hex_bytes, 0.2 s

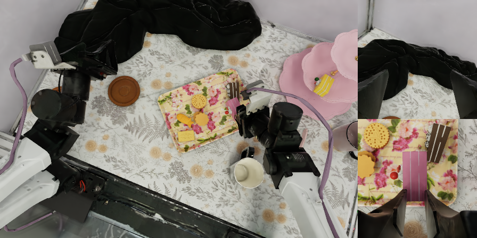R 184 666 154, -30 65 70, 92 0 39, 24. L -205 507 293, 11 -10 99, 91 -39 -14, 86. Camera 765, 0 98 21, 100 0 0

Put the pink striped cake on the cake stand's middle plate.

7DF90370D7E080A838FFF800800800800800800000
